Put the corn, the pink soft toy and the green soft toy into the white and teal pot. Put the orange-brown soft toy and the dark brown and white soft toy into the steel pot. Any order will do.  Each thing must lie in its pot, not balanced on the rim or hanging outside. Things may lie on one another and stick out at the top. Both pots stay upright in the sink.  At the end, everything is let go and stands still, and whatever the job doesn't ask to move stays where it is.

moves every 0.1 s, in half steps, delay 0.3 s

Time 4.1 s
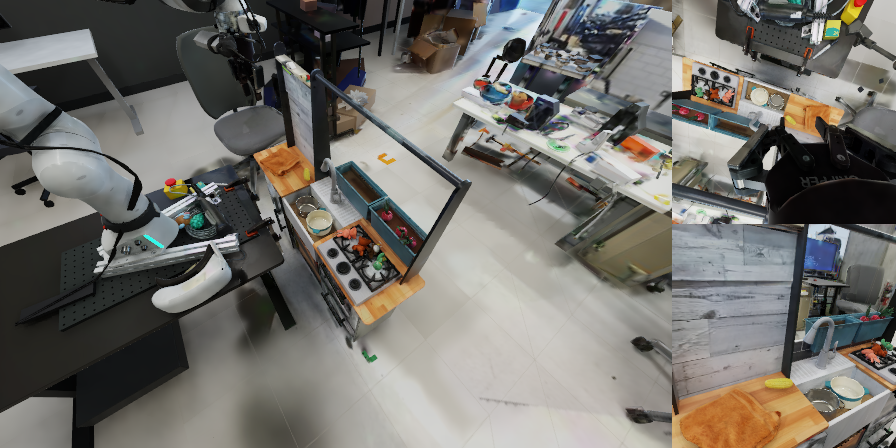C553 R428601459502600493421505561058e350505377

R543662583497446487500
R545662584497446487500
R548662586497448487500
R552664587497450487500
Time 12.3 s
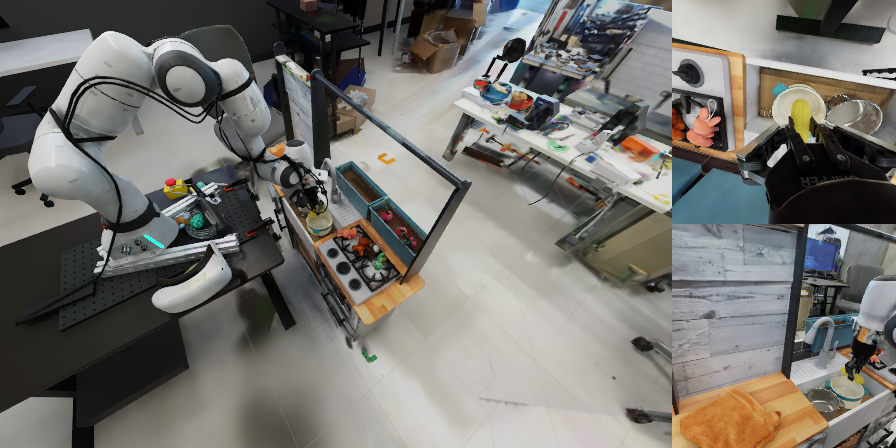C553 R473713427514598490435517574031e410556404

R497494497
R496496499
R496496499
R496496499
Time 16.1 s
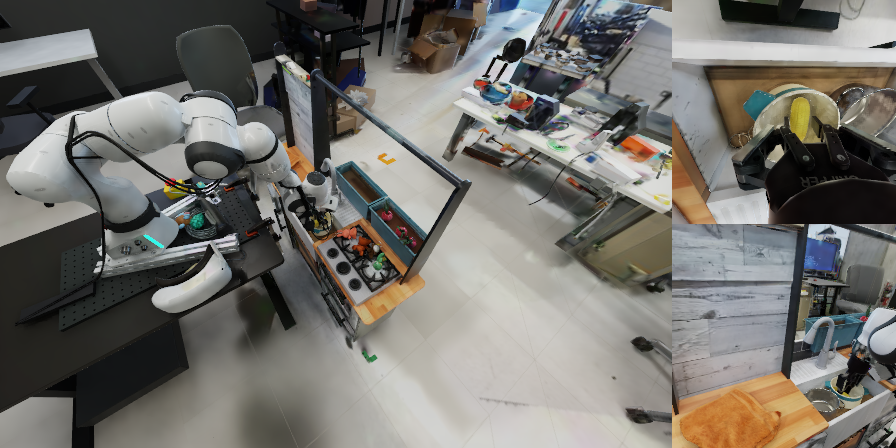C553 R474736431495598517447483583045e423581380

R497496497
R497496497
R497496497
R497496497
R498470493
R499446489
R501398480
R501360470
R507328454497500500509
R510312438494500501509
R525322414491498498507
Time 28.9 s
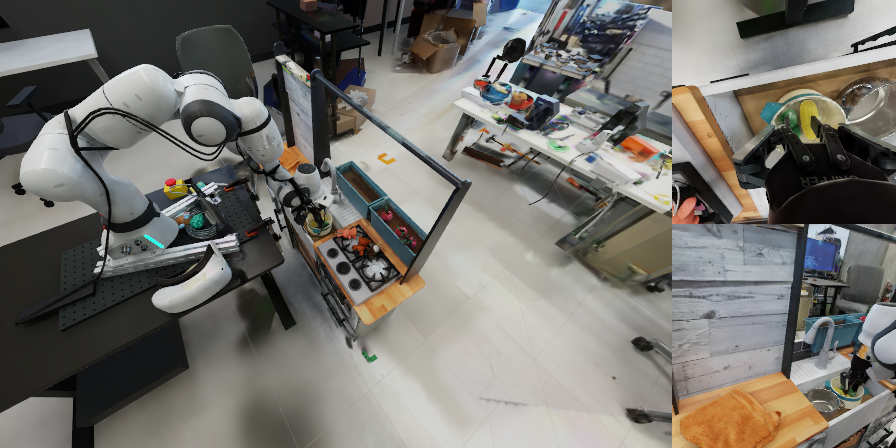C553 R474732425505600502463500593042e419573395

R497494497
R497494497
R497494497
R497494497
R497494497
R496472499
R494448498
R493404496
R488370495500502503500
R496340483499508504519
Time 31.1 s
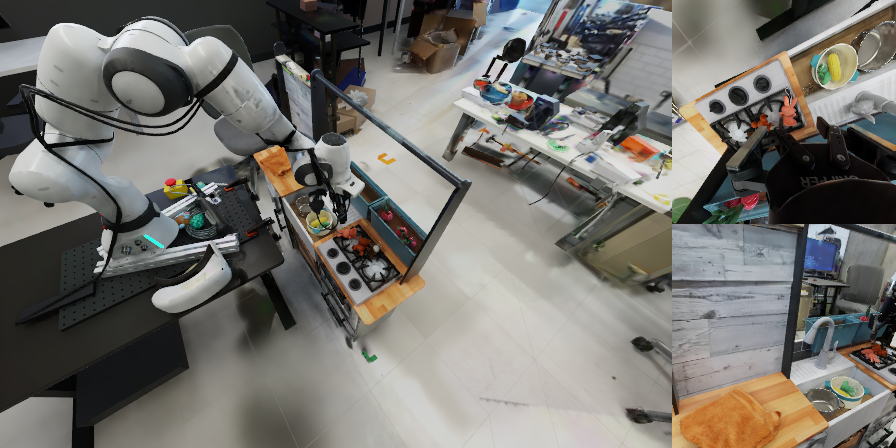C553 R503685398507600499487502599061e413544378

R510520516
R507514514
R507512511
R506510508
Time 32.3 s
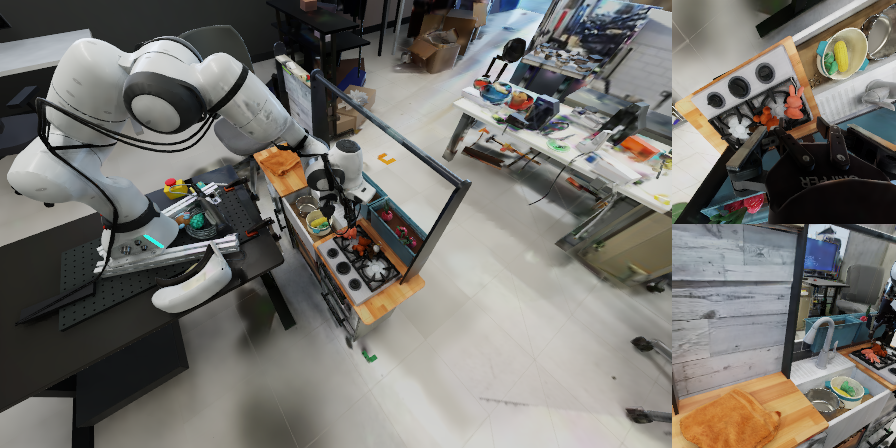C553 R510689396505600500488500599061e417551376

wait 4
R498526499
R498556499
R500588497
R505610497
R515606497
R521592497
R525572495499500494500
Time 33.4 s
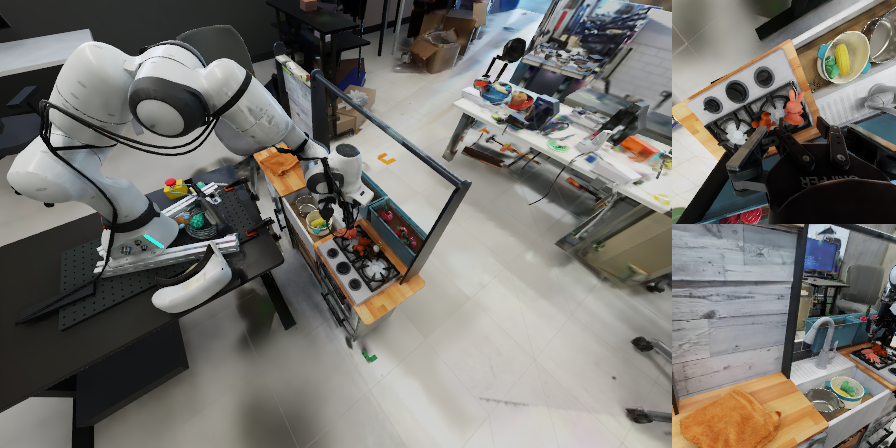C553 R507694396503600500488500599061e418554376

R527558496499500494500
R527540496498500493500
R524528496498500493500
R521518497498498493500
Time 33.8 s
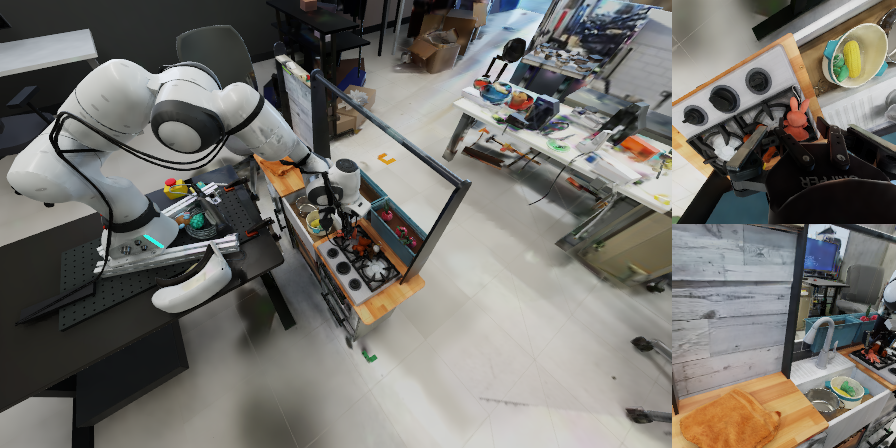C553 R507707396502600501488499599061e421563377

R519512495498498493500
R517510496498498493460
R511510496499498494460
R507508498498498496460
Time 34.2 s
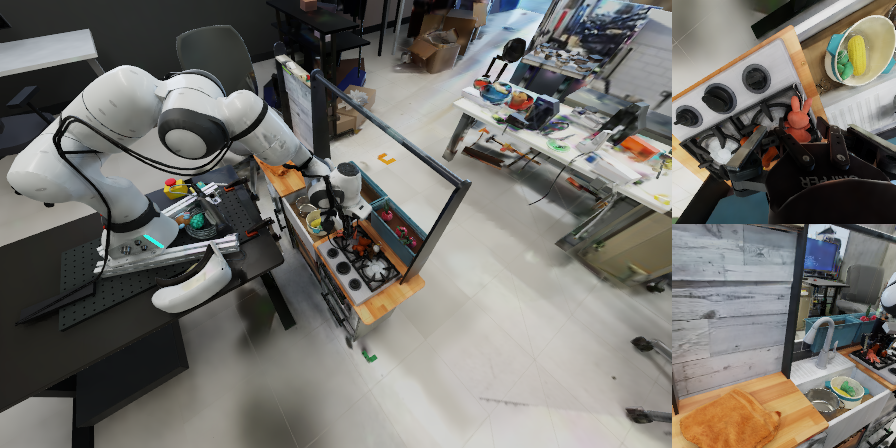C553 R508709396502600501488499599061e422566377

R503506500498498499460
R502502501498498499461
R499500502500500500466
R499500502500500500466
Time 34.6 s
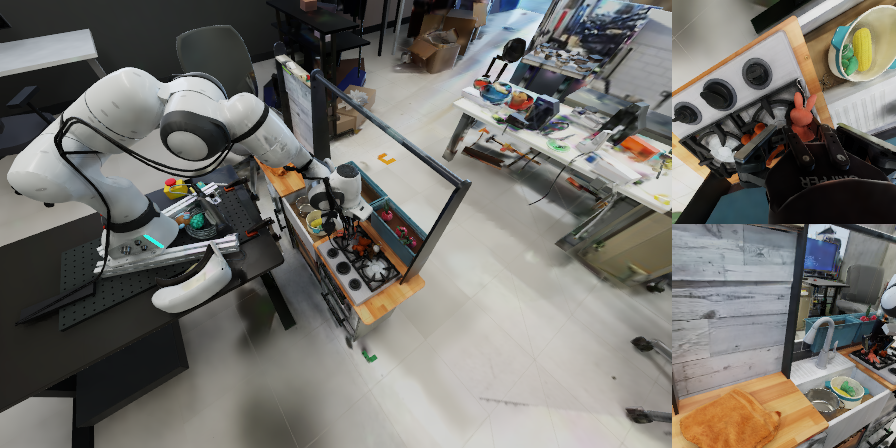C553 R510710396505600501488500599036e422568377

R498500499500500500466
hold
R496474502
R493450502
R467422524500502500471
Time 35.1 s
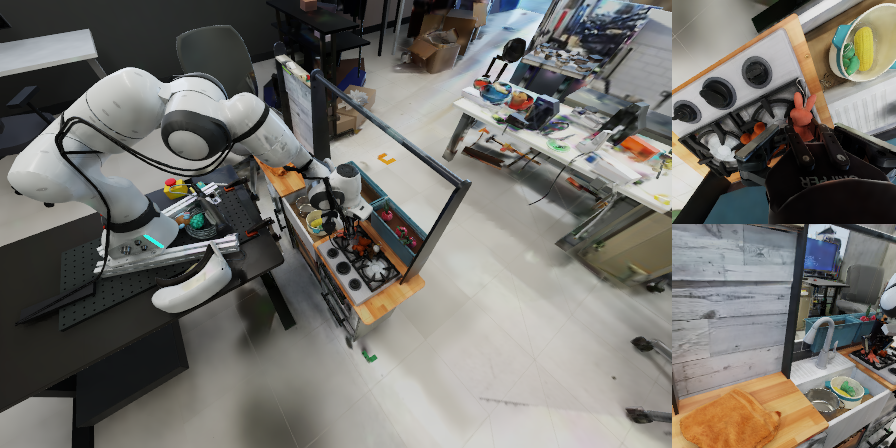C553 R510711396505600500488500599033e422568378

R439396545500504503472
R397406581500508503472
R366426605499512504490
R343454617499514504490
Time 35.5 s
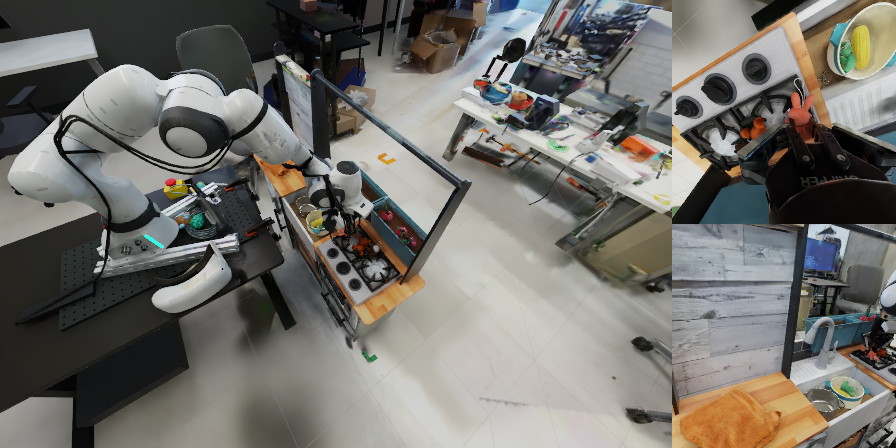C553 R511707398506600501487500599028e421565379

R336478616499514504490
R354518597499514502490
R374548580499516502490
R415568543499514502490
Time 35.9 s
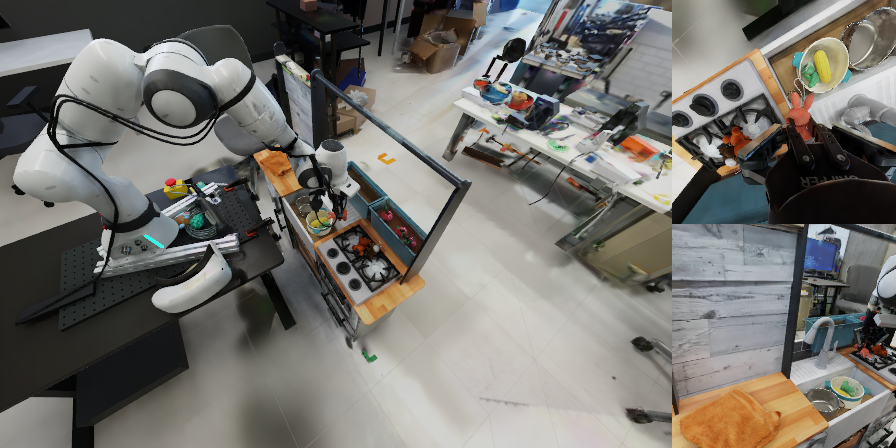C553 R497699415506600501489500599028e416554387

R449578517499512502490
R481556497500510500490
R498532490500508500490
R505510494502506501490
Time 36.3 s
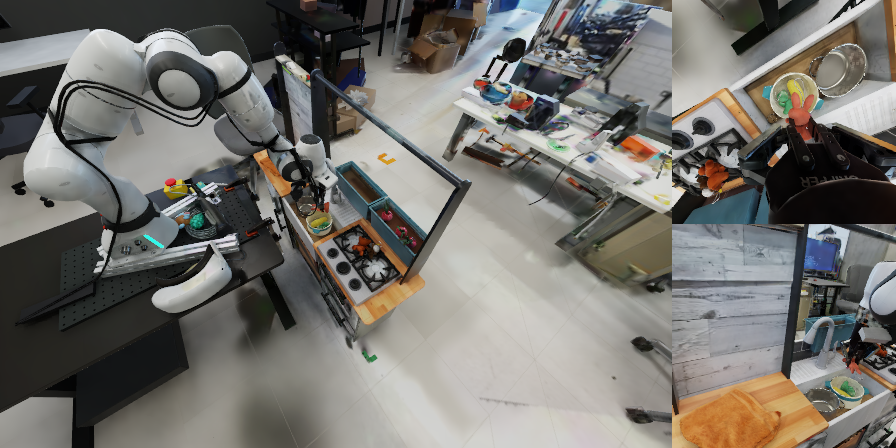C553 R479707429505600500493501600028e411553398

R506496499502506501490
R502492501502506501490
R497494500502506501490
R496496499
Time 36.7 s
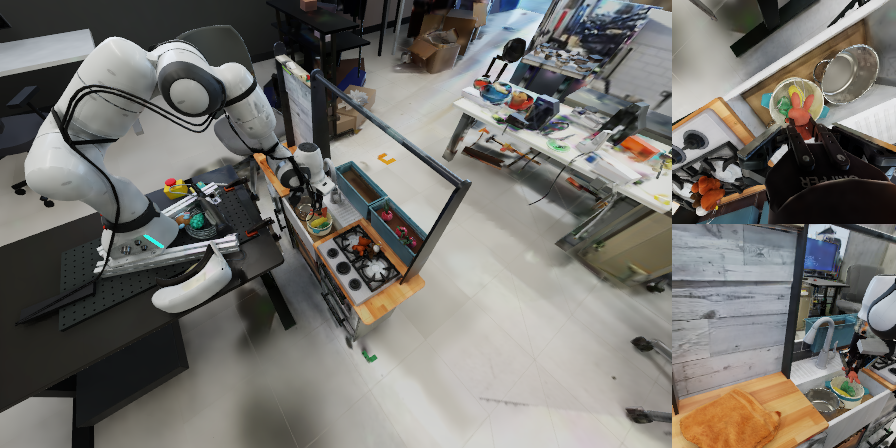C553 R478713428505600499494501600028e413558400

R496496499
R494496501
R494496501
R494496501
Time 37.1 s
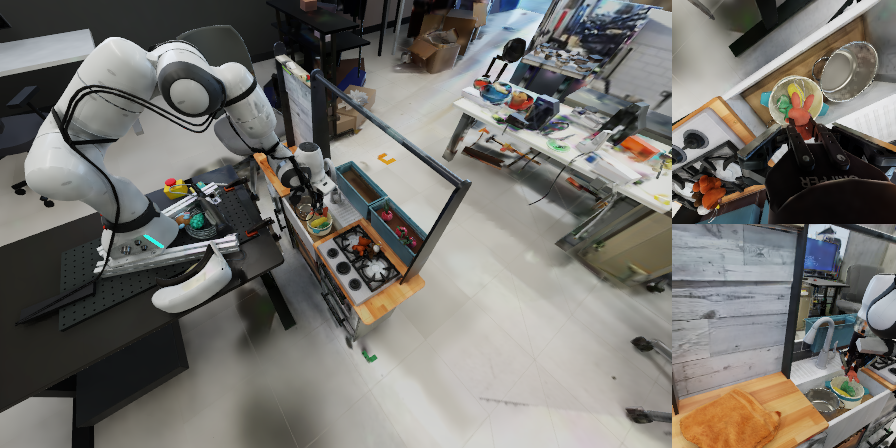C553 R478713429506600499496501600028e413558399

R494496501
R494496501
R494520492
R496544483
R498566483
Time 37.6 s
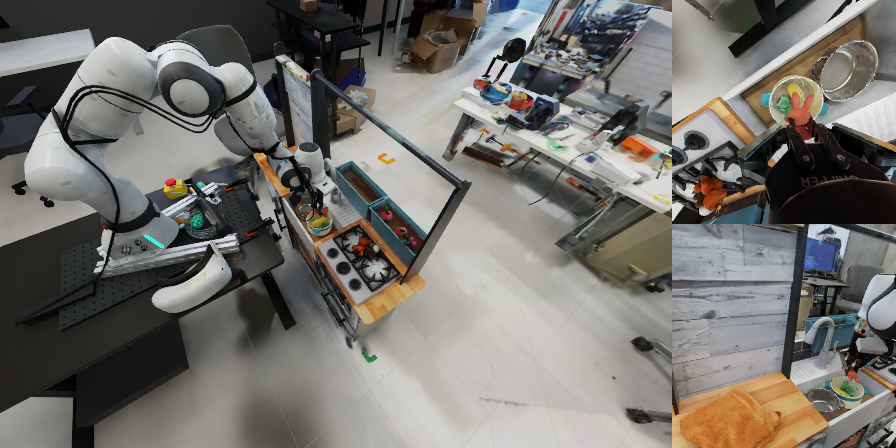C553 R478713429506600500497500600028e413558399

R502584488
R510580498
R516572506503496497490
R519560508504496495490
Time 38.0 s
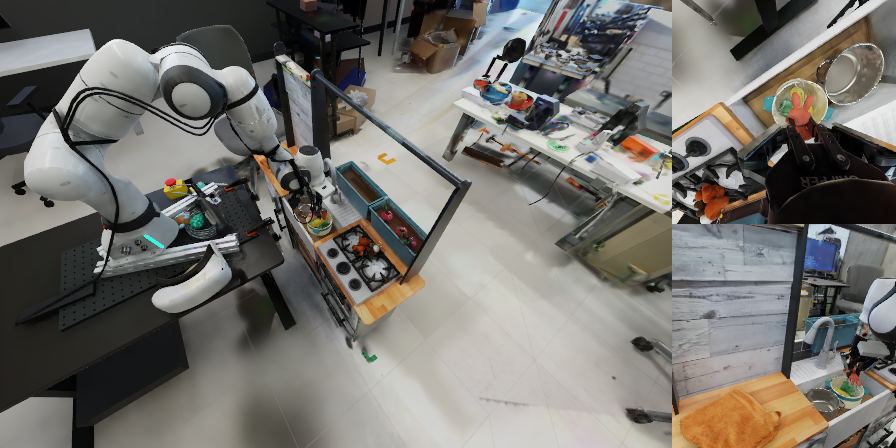C553 R476717426504600499498501600028e414560399

R521552509504496495490
R520538507502496494490
R520530507502496494490
R518522507502496494519
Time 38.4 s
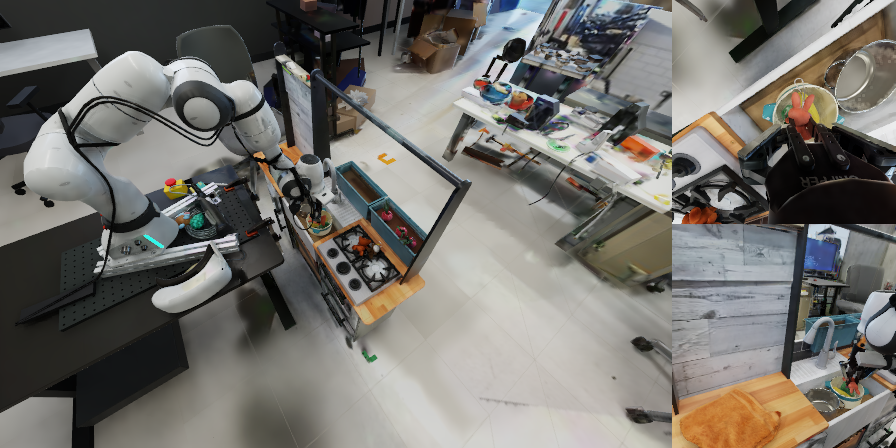C553 R476725425502600499498501600028e416566399

R516516506502496494519
R515516504501496496519
R515516504501496496513
R510516503501496496500
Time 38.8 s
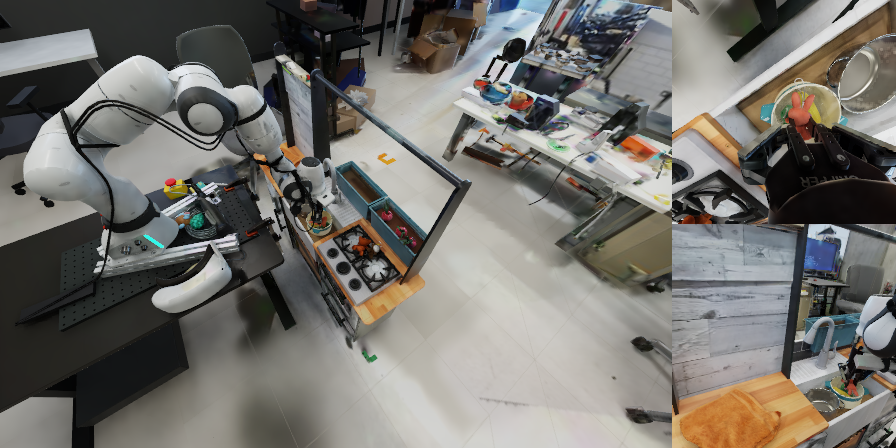C553 R476727426503600499498501600031e416569399

R507512501
R504508498
hold
R504498498
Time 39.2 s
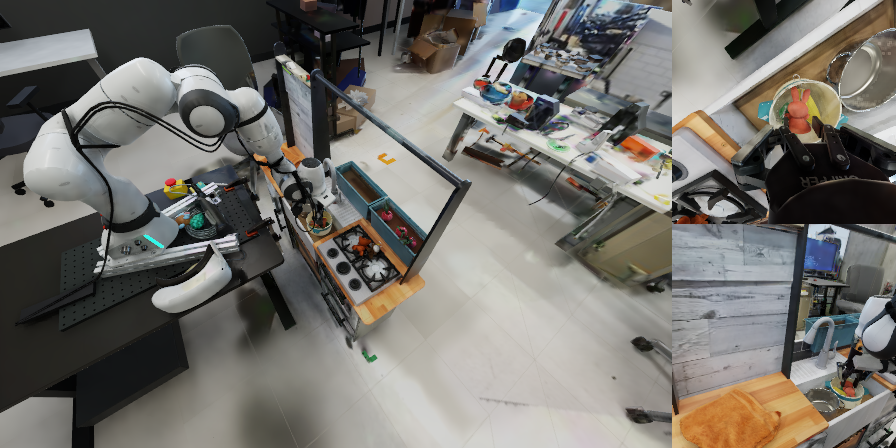C553 R478728426504600500497500600047e416571399

R501494498
R500496497
R498496496
R497496497
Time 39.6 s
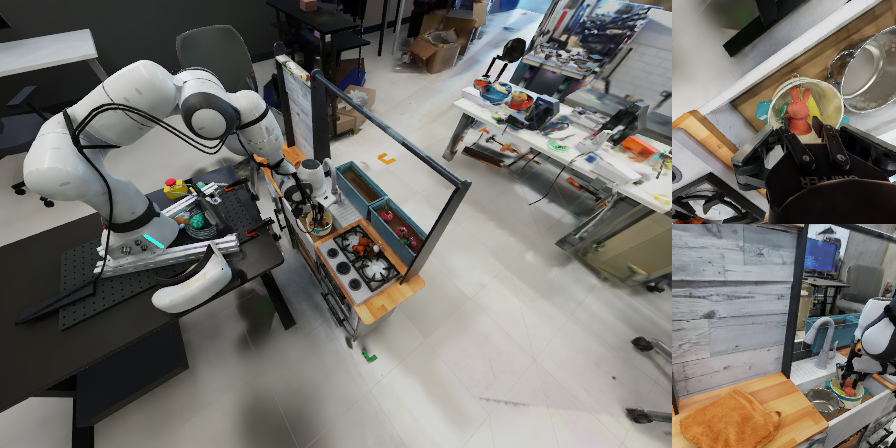C553 R478729427505600500497500600047e417572399

R497496497
R496496499
R497496500
R497496500
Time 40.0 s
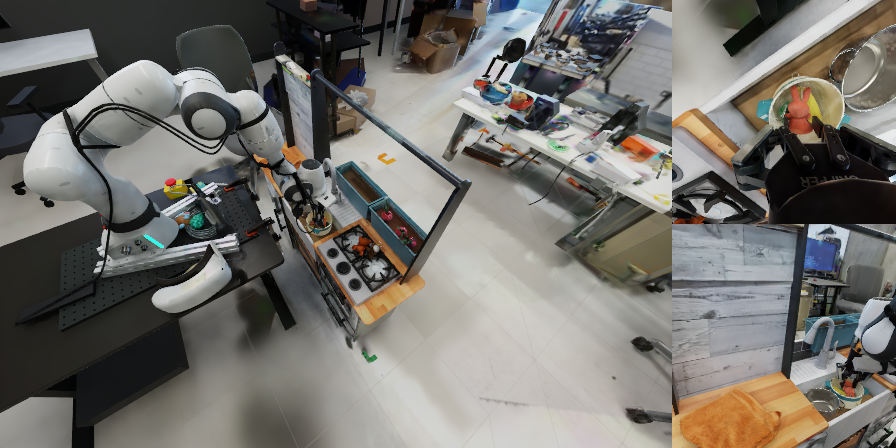C553 R479729426505600500497500600047e417572399

R496496499
R496496499
R497496497
R497496497
R497496497
R496496499
R497496500
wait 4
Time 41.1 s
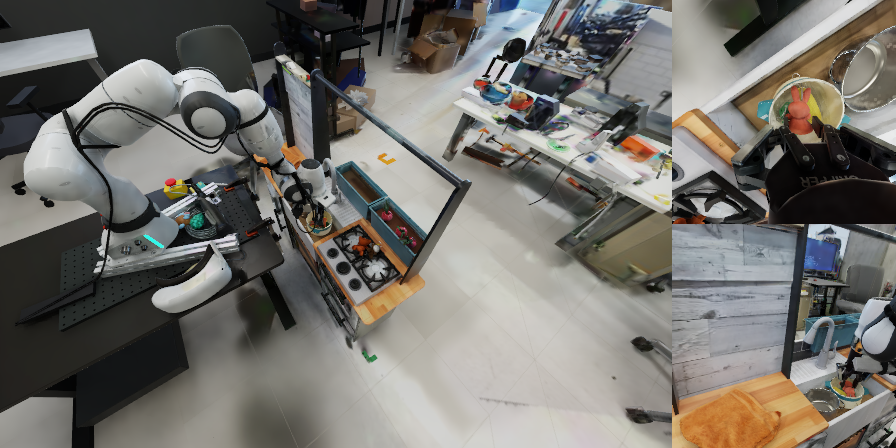C553 R478729426505600500496500600047e416572400

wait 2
R497476500
R497452500
R497406497500498500500
R495368493500494503500
R507342472500486503530
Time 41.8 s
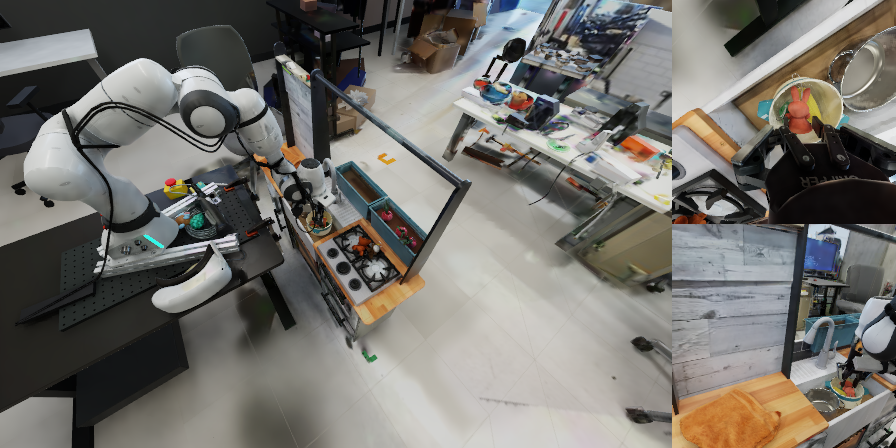C553 R478728426505600500496500600047e416570400

R518328453500480503530
R542344421500472503528
R560368396500466503519
R581408377500462503509
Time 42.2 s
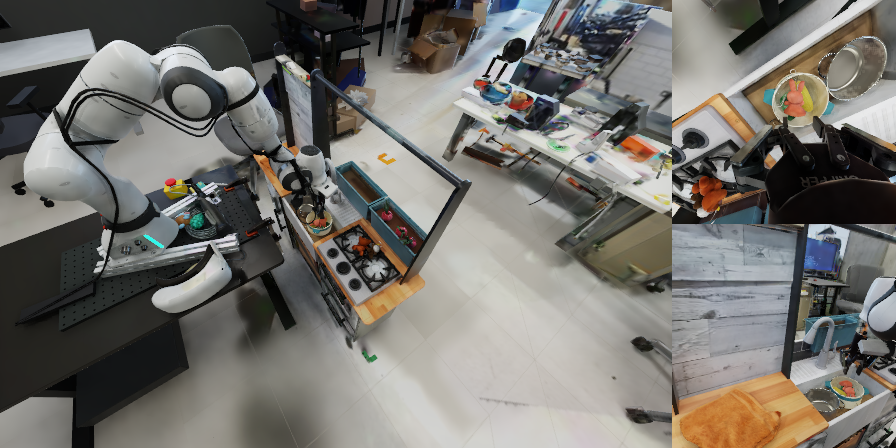C553 R481711426506600500494500600054e413557397

R596442369502460501500
R609474369502460501500
R623494374502462501500
R631506380501464498500
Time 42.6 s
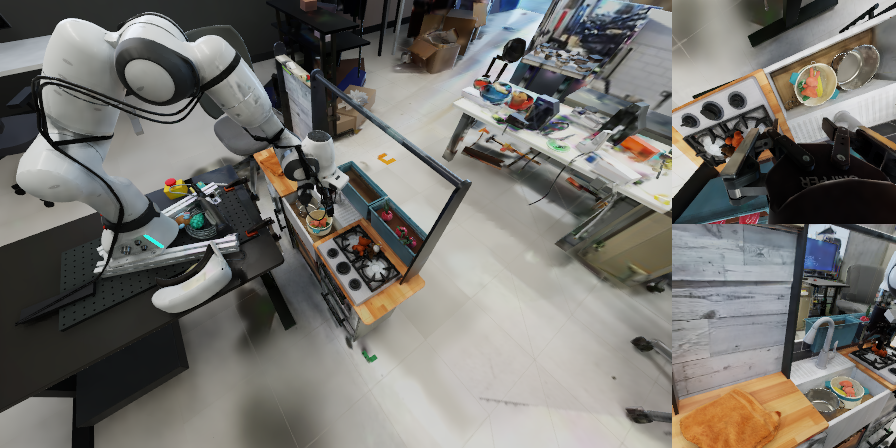C553 R490691411505600500479501598077e411544385

R637516385501468498500
R623522405501476498500
R610526420501484498500
R581526453501490498500
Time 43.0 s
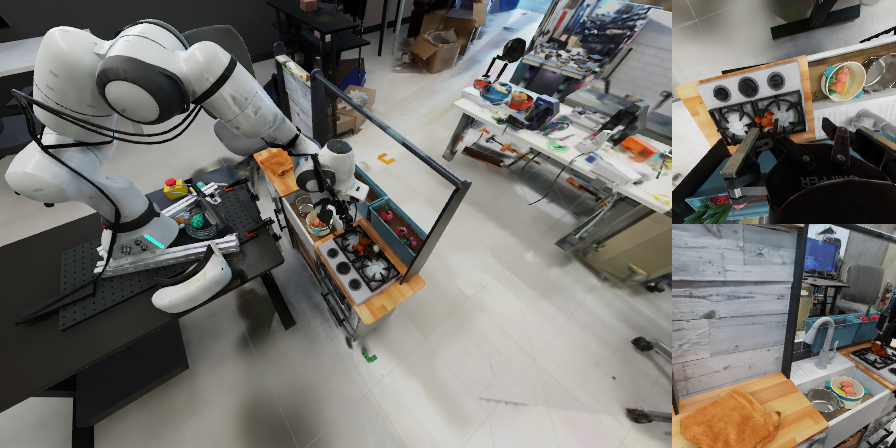C553 R506685387504600501461500592077e414546371

R556524479501494498500
R538522495
R528518500
R525516498
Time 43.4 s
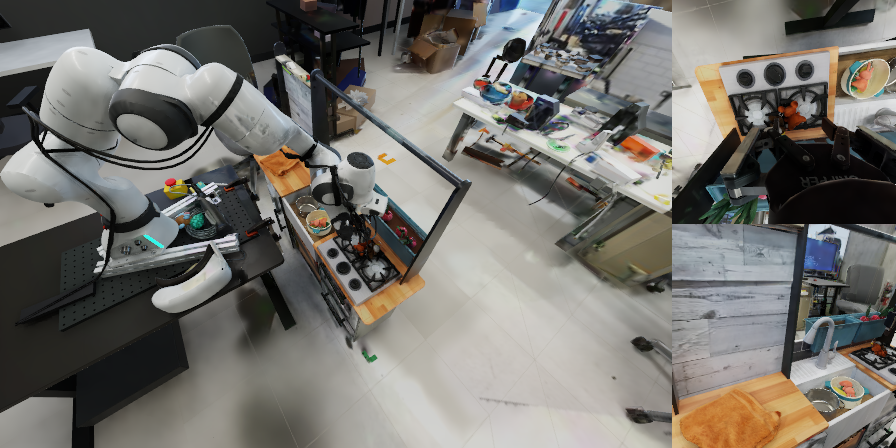C553 R516686378503600502456500590077e418553366

R525516492
R522514489
R518510491
R511504493
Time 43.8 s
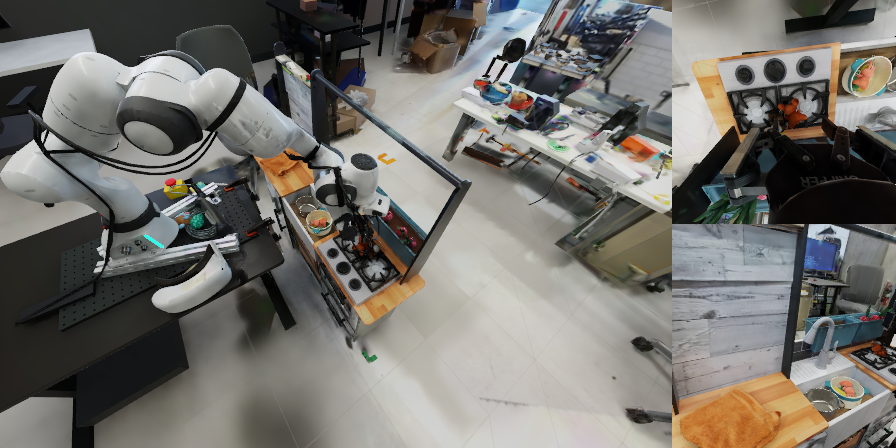C553 R518687379503600502455499589077e419556365

R506498499
R500496503
R497494503
R496496502
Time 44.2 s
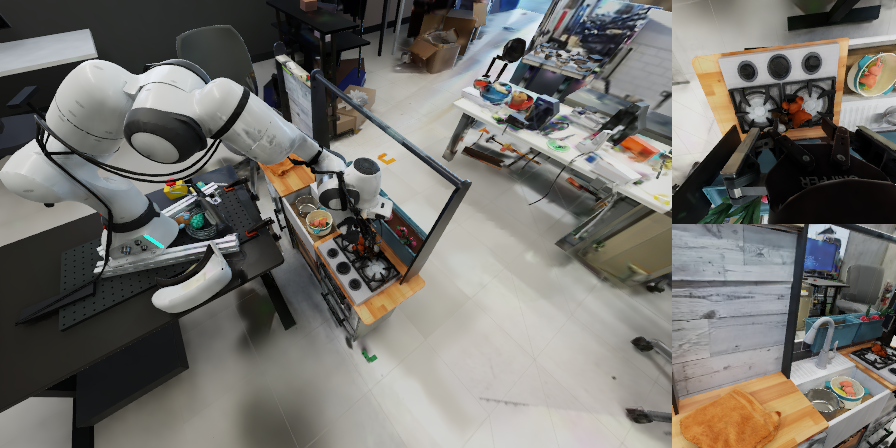C553 R520689377504600502455500589077e420558364

R494498501
R496498499
R496498499
R496498499
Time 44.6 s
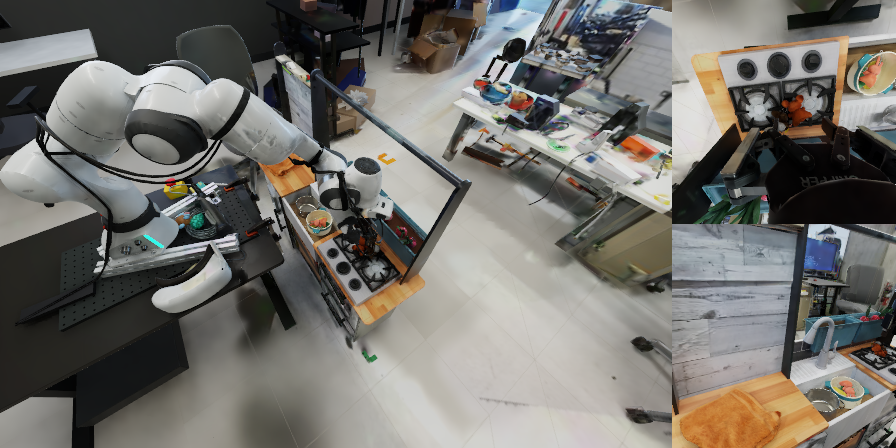C553 R520689378504600503455499589077e420559364

R496498499
R496498499
R496526499
R494556501
R496586499
R501608498
R513602497498500493500
R521588497499500492500
R525570498499500492500
R525554498498500493500
